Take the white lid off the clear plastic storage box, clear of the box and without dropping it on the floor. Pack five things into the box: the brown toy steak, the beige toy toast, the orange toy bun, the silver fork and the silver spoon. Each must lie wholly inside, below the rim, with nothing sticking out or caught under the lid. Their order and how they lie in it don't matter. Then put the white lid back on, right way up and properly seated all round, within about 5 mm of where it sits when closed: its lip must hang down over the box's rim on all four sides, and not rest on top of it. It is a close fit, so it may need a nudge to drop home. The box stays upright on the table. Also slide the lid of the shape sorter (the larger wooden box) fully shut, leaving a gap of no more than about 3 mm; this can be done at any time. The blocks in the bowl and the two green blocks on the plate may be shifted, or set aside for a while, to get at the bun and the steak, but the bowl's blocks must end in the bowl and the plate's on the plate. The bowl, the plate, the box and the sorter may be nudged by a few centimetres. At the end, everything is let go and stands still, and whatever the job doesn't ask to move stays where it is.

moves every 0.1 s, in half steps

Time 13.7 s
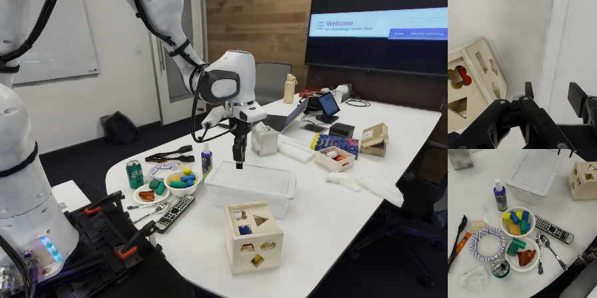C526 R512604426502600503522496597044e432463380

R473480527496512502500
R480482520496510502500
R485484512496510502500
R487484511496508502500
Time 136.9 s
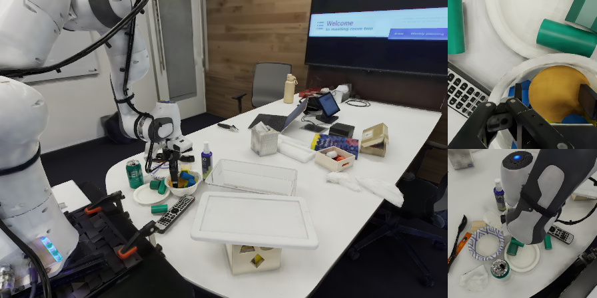C526 R446649465499600499479501598065e420487413

R514524520504512496514
R516524522504526496514
R516524522504540496510
R516520522502548496500
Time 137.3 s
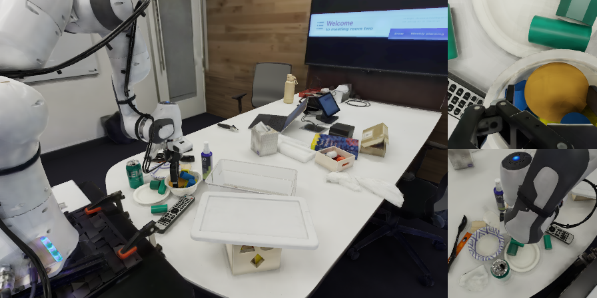C526 R447650466499600500491500600079e420489414

R514518518502536496500
R510516515500522496500
R507514511500512496500
R505512509500508496500
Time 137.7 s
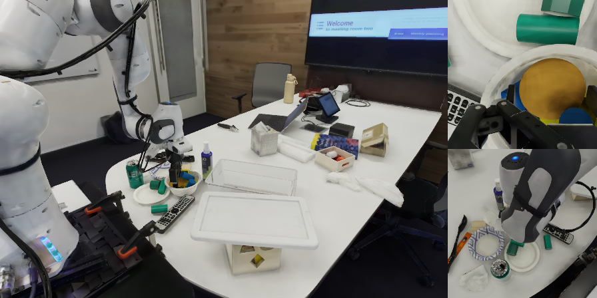C526 R448650468499600501501499600078e420490415

R505512507500506496500
R505512507500506496500
R505510507
R505508507
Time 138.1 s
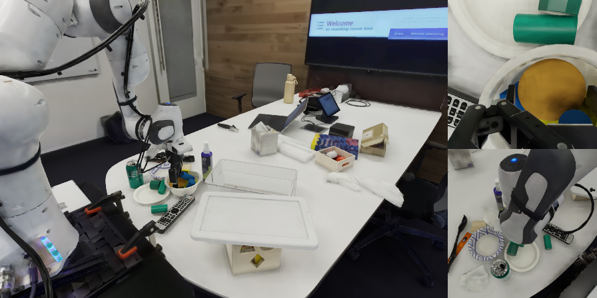C526 R448651468500600500503500600078e419491415

R504504504
R504502502
hold
hold
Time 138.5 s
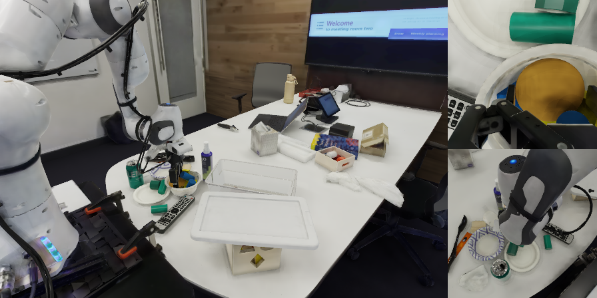C526 R448652469501600501504499600078e418491416

hold
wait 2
R500502496488490501500
R503504494476480501500
R501510494478482502500
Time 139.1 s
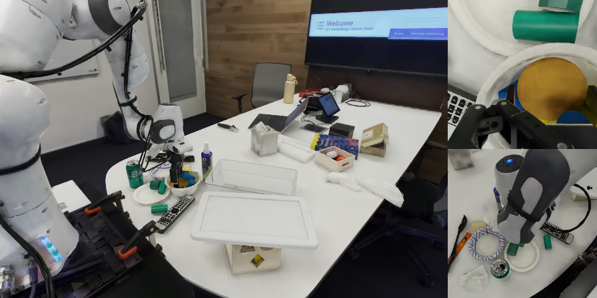C526 R448652468501600498502502600078e417492417

R500514496484486500500
R501514494490490501500
R501512492492492501500
R501508492492492501500
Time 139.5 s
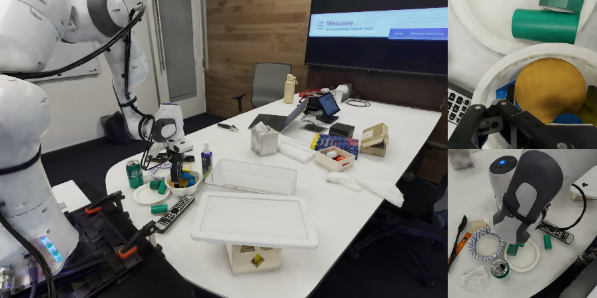C526 R448653469501600494499506600078e415493418

R501508492492492501500
R501508492492492501460
R501508492494492501460
R501508492494494501460
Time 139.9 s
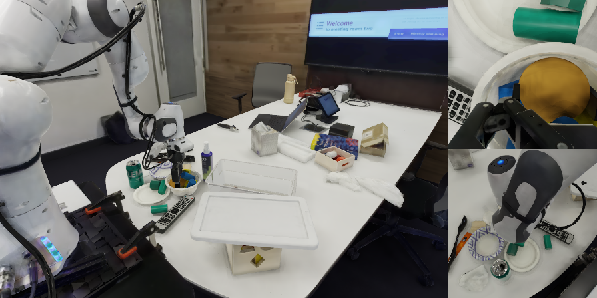C526 R449653469501600493497507600068e415493418

R499508492496496502460
R499508492496496502460
R499508492496496502460
R499508492
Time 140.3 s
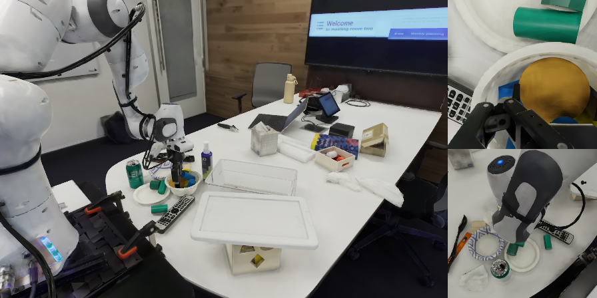C526 R449653469501600492497508600068e415493418

R499506492
R499506492
R499506492
R497494492
R495480491
R493466491
R491452491
R487432493
R483414492
R479400488
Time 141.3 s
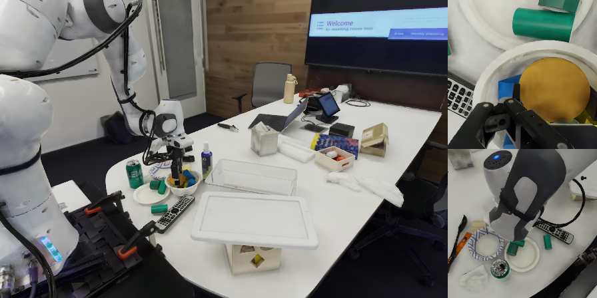C526 R448648470501600492496509600068e414490417

R476394483
R478416480
R482438478
R484460476
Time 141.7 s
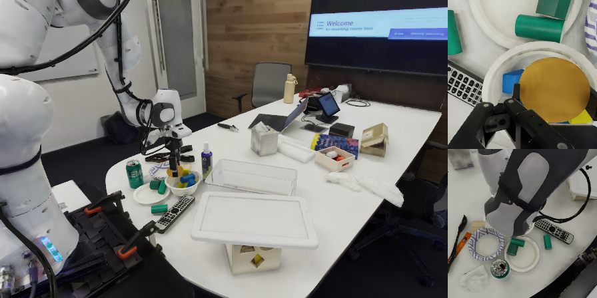C526 R447640470501600492495508600068e412484413

R488472479
R488478481
R490476483
R491476487
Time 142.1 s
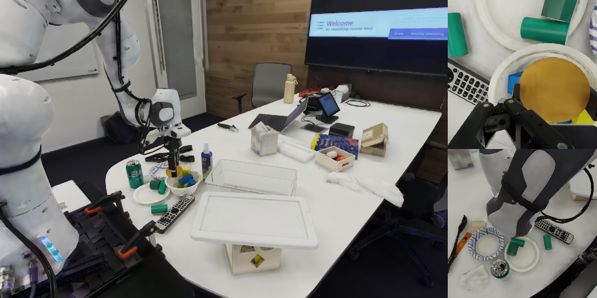C526 R446639469501600491495509599068e412483412

R493480491
R496486496
R498496498
hold
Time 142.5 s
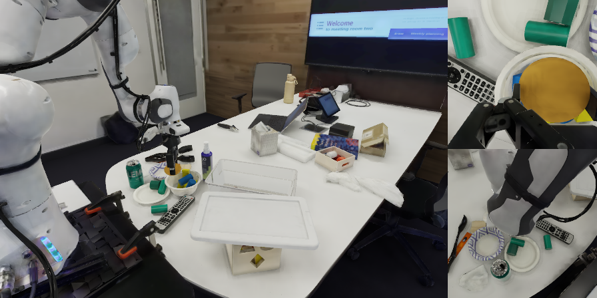C526 R445636467500600491496509599068e411480410

R502506502
R502506502
R502506504
R502506504
R502506504
R502506504
R502506504
R502506504
R504506504
R504504504
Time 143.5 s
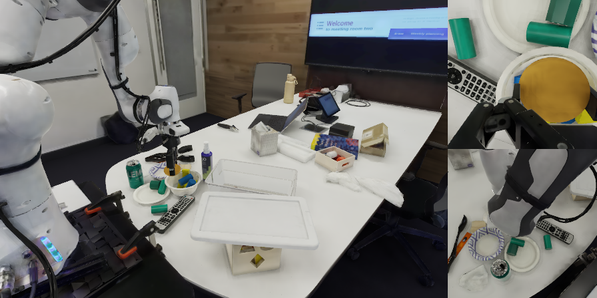C526 R445636467500600490495510599068e411480411

R503502506
R504502504
R502500504
hold
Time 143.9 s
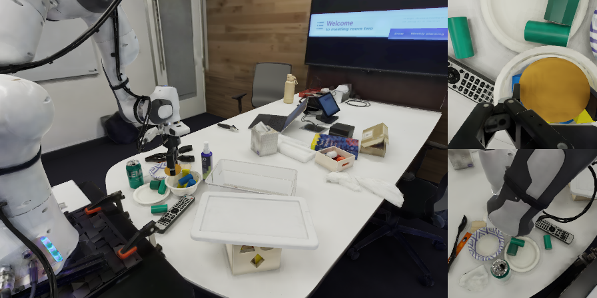C526 R445636468500600490495510599068e411480411

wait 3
R500474498500496500490
R500450498502492500490
R515408495502482500490
R523374488504474502490
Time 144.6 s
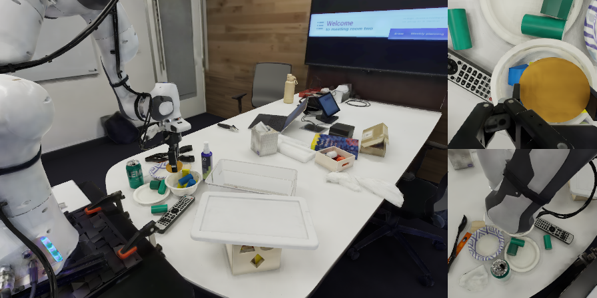C526 R448632470502600492491508599068e411478409

R543376476502472504490
R556394464501472506490
R567420457501472508490
R548452461501480508490
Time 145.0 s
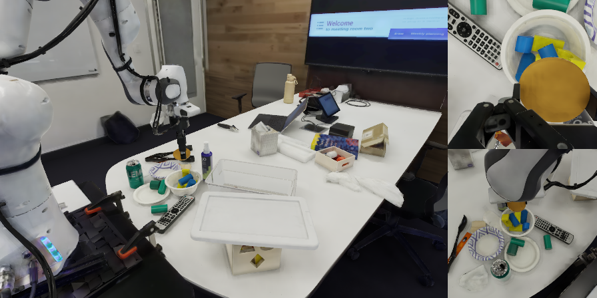C526 R458617468503600494480507598068e413470401

R552472461499480506490
R556484466499480506490
R566488469501478506490
R553488477501482506490
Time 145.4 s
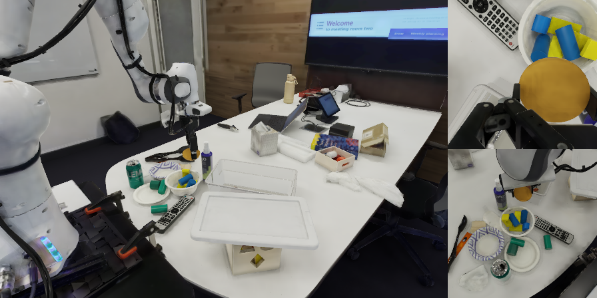C526 R468616464503600494472506596068e418470399

R560490482501482506490
R564492485501482506490
R574496484501480506490
R558498488502484504490
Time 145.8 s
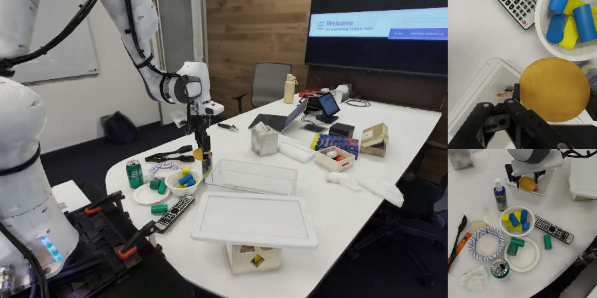C526 R479614461503600495466505594068e423470397

R564502489502482504490
R568502489501480506490
R580502488501478506490
R561502492501484506490
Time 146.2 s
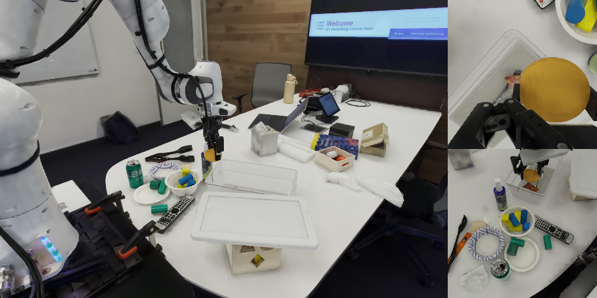C526 R490614458503600496459505591068e428472396

R565504491501484506490
R569504493501480506490
R579502492501478506490
R563502495501482506490
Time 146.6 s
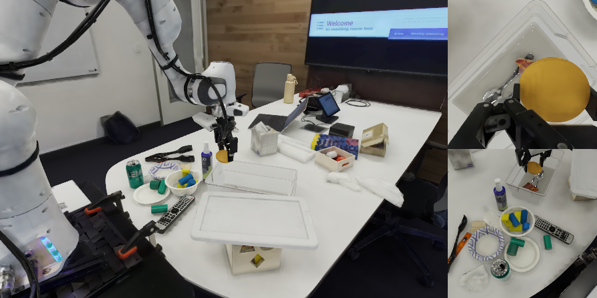C526 R502614455502600497453504588068e433475396

R567502493501484506490
R571502493503482506490
R581502492504480504490
R563502495504482504490
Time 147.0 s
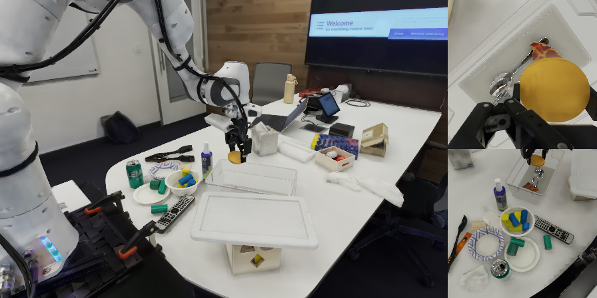C526 R513614453502600498447503585068e439478395

R567504493503482506490
R571504495503480506490
R583502495503480506490
R567502497504484504490
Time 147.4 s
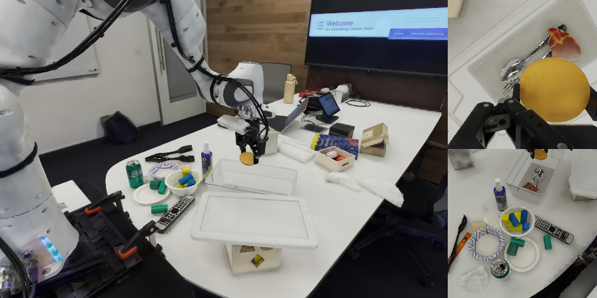C526 R524614450502600498441502581068e445482393

R569512497504482504490
R571520497503478506490
R581528496503476506490
R564522499504480504490
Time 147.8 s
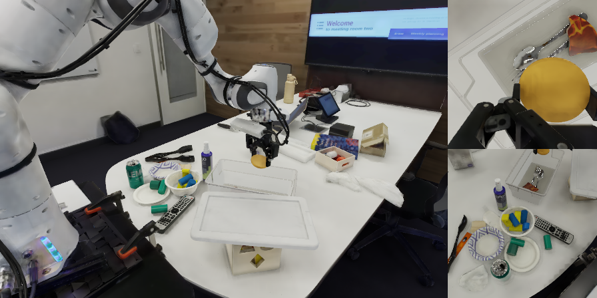C526 R534617448501600499435502576068e450488393

R554544502504486504490
R544562505504488504490
R539580508504490504490
R531562509504492504490
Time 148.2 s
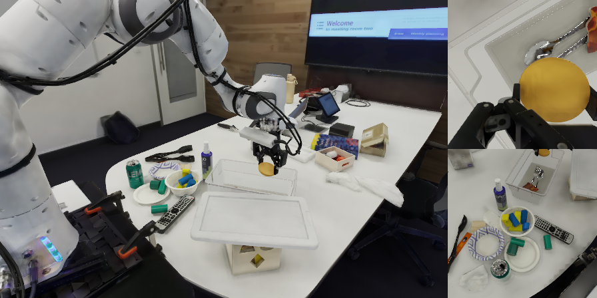C526 R540623447500600499432501573068e455495393

R523570510504494502490
R517574514506494503490
R512580515506494501490
R512566515506496501490
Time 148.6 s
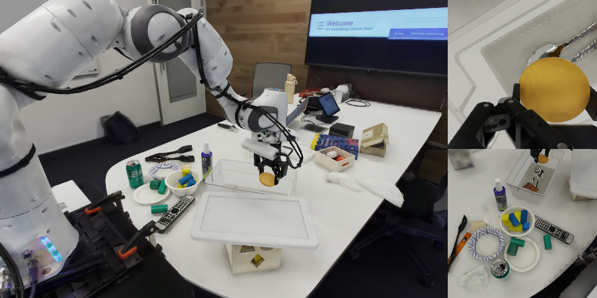C526 R541636446499600498431501573068e459505394

R514560516506496499490
R514552516506496499490
R514546516508496499490
R515540514508496499490
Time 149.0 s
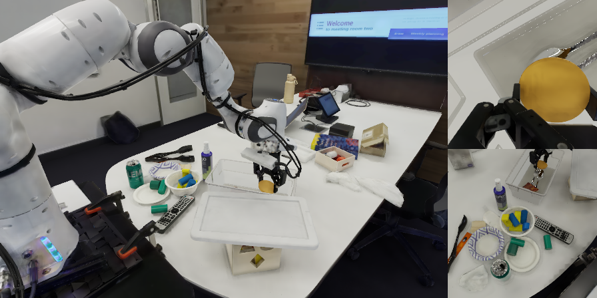C526 R541645446499600497431501573068e460511395

R515528514508498499490
R515522514508498499490
R513518513508498499490
R513518513508496499490
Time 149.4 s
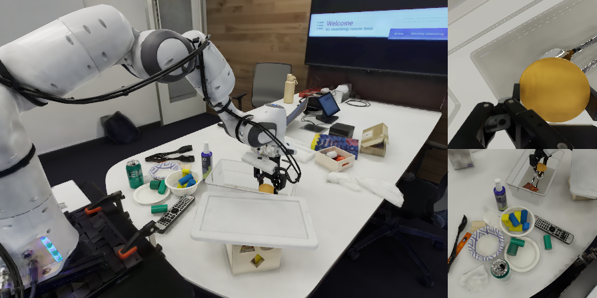C526 R541648446499600498431501573068e461515395

R511520513506496501490
R511520513506496501490
R511520513506498501490
R509514511506498501490
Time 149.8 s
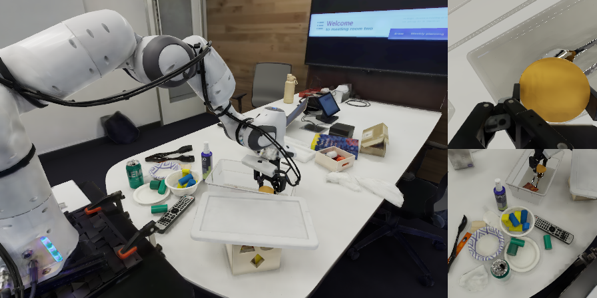C526 R541651447499600498431501572068e461517396

R509508511506498501490
R509502511508498501515
R509498511508498501515
R509498511506498501515
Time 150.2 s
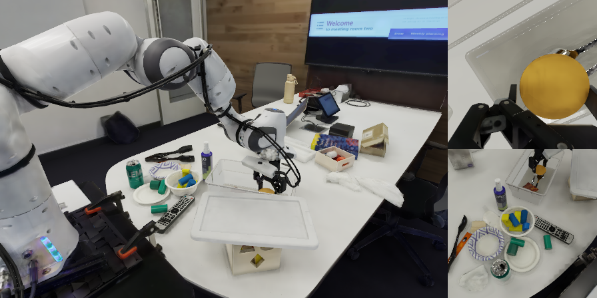C526 R542652447499600498431501573079e461518395

R509498509506498501508
R507500507506498501500
R504502504
R502504504
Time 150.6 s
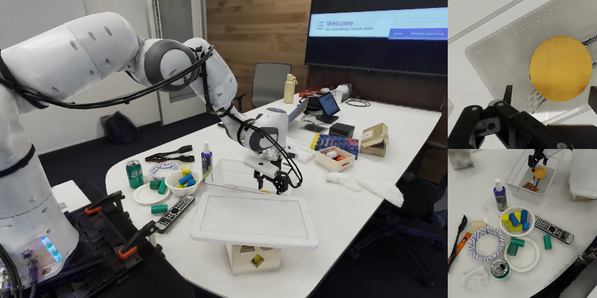C526 R543652447499600500431499572083e462519394

R500502504
R500502504
hold
hold
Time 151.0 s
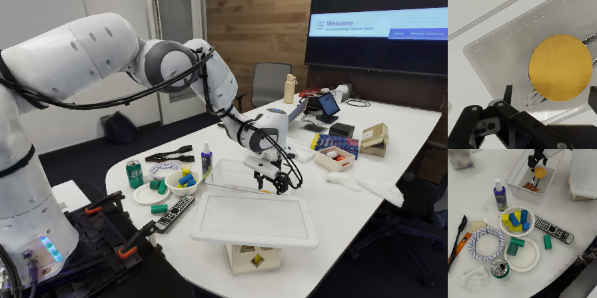C526 R543652448499600501430498572083e462518394

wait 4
R498472500
R498444500
R498398498498502500460
R492358495498504502460
R475332487495510506464
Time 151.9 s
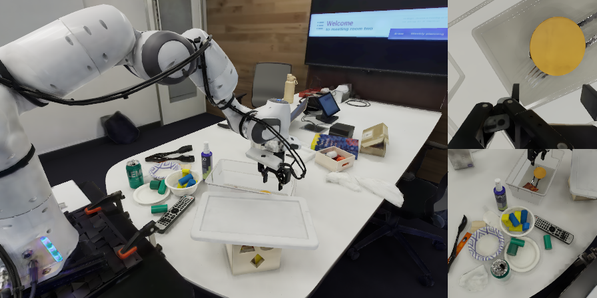C526 R546644450501600503431499572069e462515394

R460320478493518509474
R455368473491516509483
R425410466491518509493
R401448462491520509500
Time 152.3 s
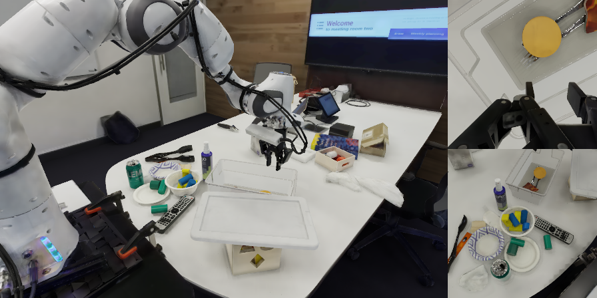C526 R544621451500600503435497576043e457498392

R382464459491522509500
R403470464491518507500
R401472464493516505500
R397476461496516504500
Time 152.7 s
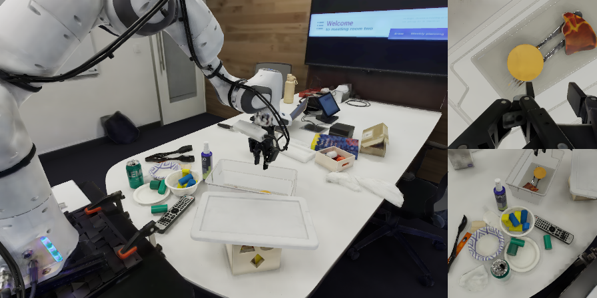C526 R532619449496600501440497580043e452490392

R388482460496518504500
R401484462496516502500
R397482461496516502500
R394480461496516502500
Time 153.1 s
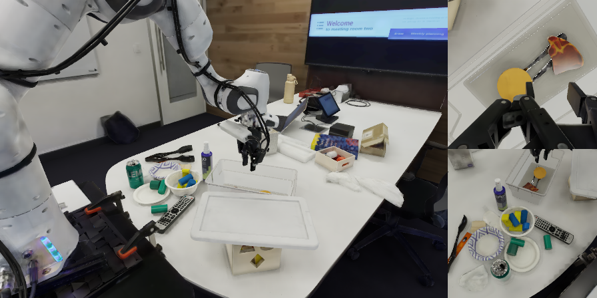C526 R520620448495600500445497584043e447483391

R386480460496518504500
R401480464496516504500
R399480463496516502500
R397480463496516502500
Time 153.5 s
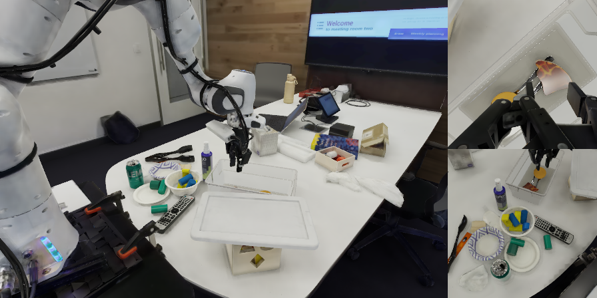C526 R507620446493600500450497587043e442477391

R388480460496518502500
R403480464496516502500
R401480464496516502500
R397480461498516502500
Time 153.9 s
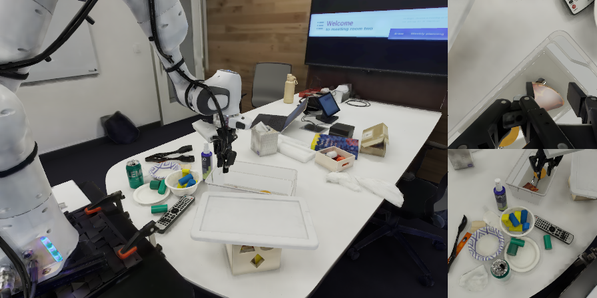C526 R495619444492600499455497589043e437472390

R390482460498518502500
R405482462498516502500
R401482464498516502500
R397482465498516502500
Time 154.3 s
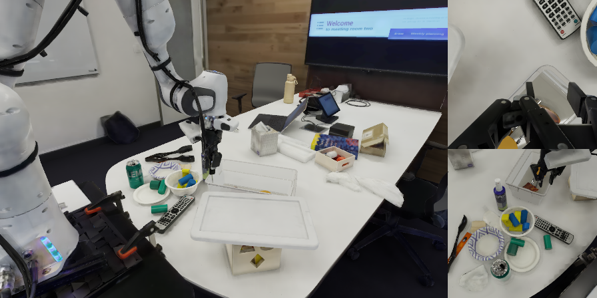C526 R483619442491600499461497592043e432468389

R387482464498516504500
R403482468498514504500
R401482468498514502500
R399482465498516502500
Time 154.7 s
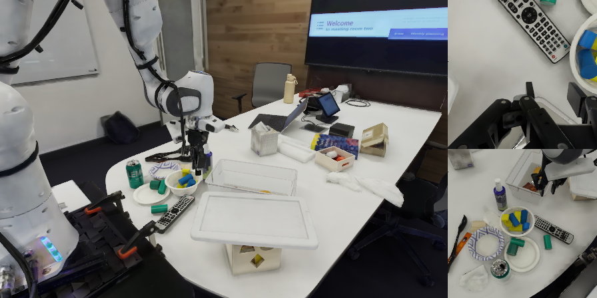C526 R471619440490599499466498594043e427465387

R387482464498518502500
R403484466498516502500
R401486466498516502500
R399488465498516504500
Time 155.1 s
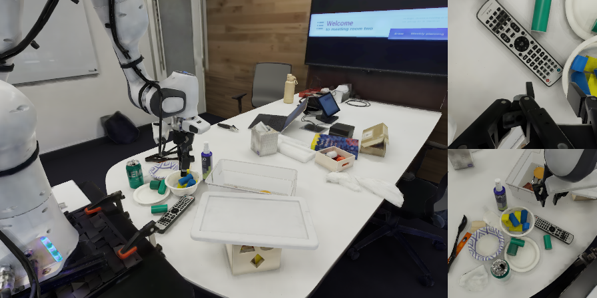C526 R460619439489599499471498596043e423462386

R391492462498518504500
R409490466498516502500
R415510467498514502500
R419528467498514502500
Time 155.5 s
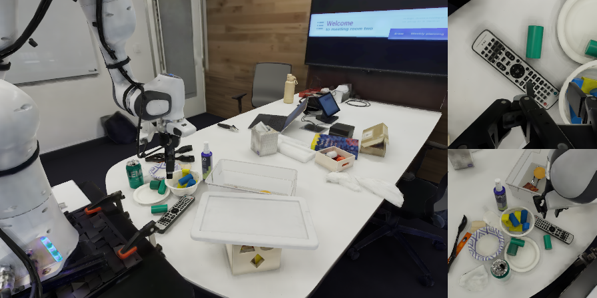C526 R447621437487599499477498597043e420461386

R417546465498514502500
R435542469496512502500
R453560473496508500500
R470568477496506500500
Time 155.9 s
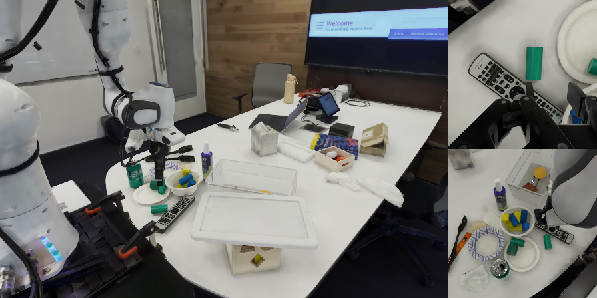C526 R439626435486599499481498598043e420463389

R478574480496506500500
R484570482
R489556487
R493546491
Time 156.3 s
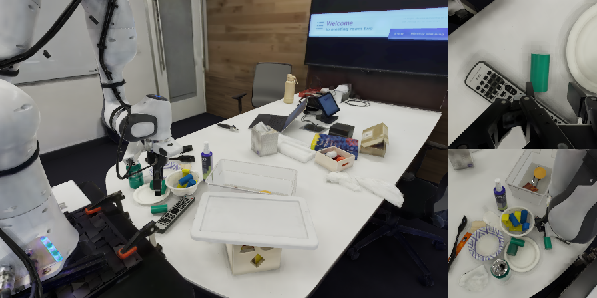C526 R437637434487599498482499598043e423470396

R495538491
R495532491
R495526491
R493524491
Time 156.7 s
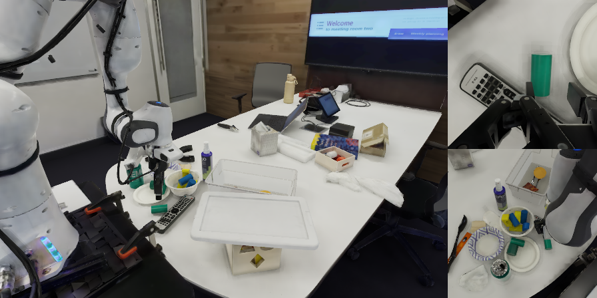C526 R437641434487599498483499599043e426474399

R493522489
R493522489
R493520489
R495512489
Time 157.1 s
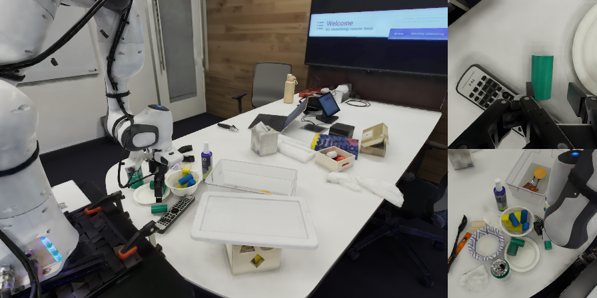C526 R437644434487599498483500599043e427476401

R495506489
R493502489
R493500489
R493500489
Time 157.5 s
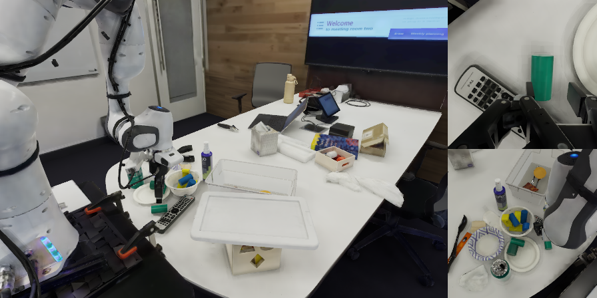C526 R437645434487599498483499599043e428477402

R493500489
R495498489
R497498490
R497498494
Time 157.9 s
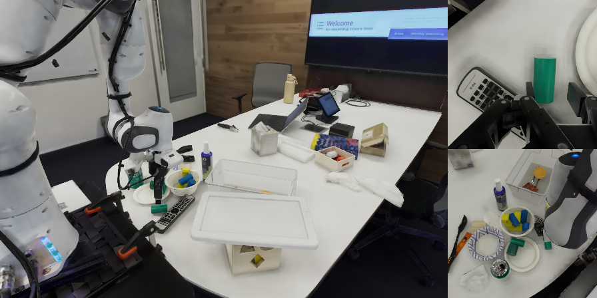C526 R436645433486599498483500599043e429477401

R498496496
R498496498
R500496500
R500496500
R500496500
R500496500
R500496500
R500496500
R500496500
hold
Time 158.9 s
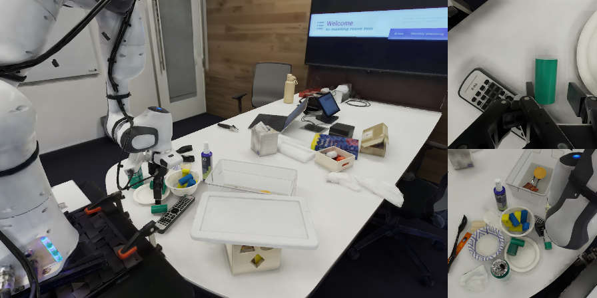C526 R436645433486599498483499599043e429477401

hold
hold
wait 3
R500520502
R501540506
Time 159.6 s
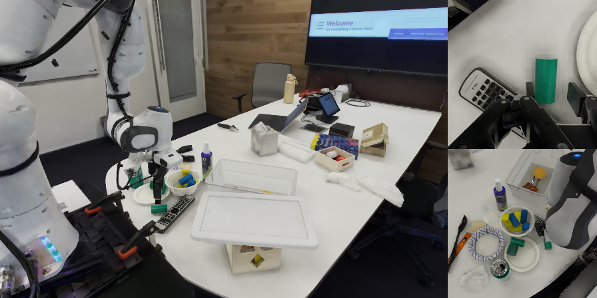C526 R436645432486599498483499599043e429477401

R501558506
R503576508
R503578508
R505576511
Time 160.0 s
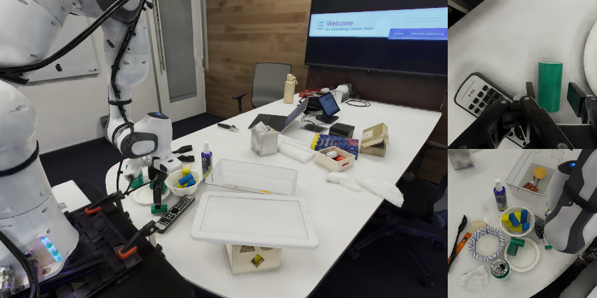C526 R435651432487599498483500599043e431482404

R507558511
R507542511
R507530513
R505522511
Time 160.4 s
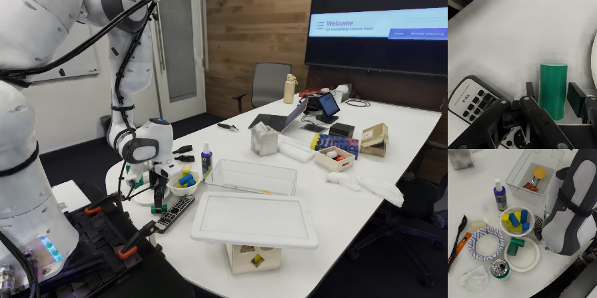C526 R435655432486599497483500599043e432486406

R505520511
R505518509
R505518507502500500460
R504514504502500500460
